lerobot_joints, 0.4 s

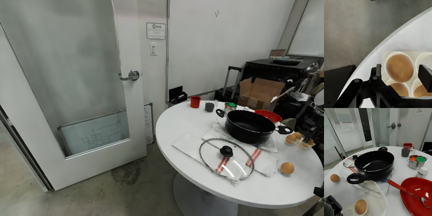R joints -38 36 3 -148 18 185 -42, 311 -245 46, 0 0 -100, 21 98 0, 55. Camera 338 711 516, 72 -52 -46, -58 -81 1
{"j1.pos": -37.8, "j2.pos": 35.9, "j3.pos": 2.8, "j4.pos": -148.1, "j5.pos": 18.4, "j6.pos": 184.9, "j7.pos": -42.4, "grip.pos": 65}

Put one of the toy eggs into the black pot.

{"j1.pos": -37.7, "j2.pos": 35.6, "j3.pos": 2.7, "j4.pos": -148.5, "j5.pos": 18.6, "j6.pos": 185.1, "j7.pos": -42.3, "grip.pos": 66}
